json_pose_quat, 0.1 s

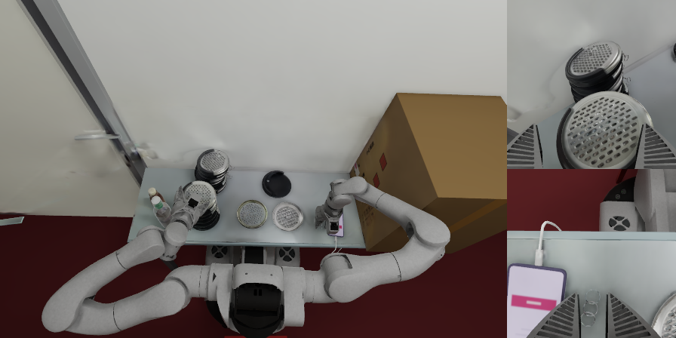R 338 -303 30, 0 -1 -100, -3 100 -1, 31. L 368 264 221, 78 1 -62, -30 -87 -38, 119. Camera -152 25 1295, 53 0 -85, 4 -100 3
{"right": {"position": [0.338, -0.303, 0.030], "rotation": [0.000, -0.016, 1.000, -0.004], "gripper": 0.031}, "left": {"position": [0.368, 0.264, 0.221], "rotation": [0.112, -0.872, 0.225, -0.420], "gripper": 0.119}}

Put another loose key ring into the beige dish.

{"right": {"position": [0.338, -0.303, 0.028], "rotation": [0.002, -0.016, 1.000, -0.001], "gripper": 0.025}}
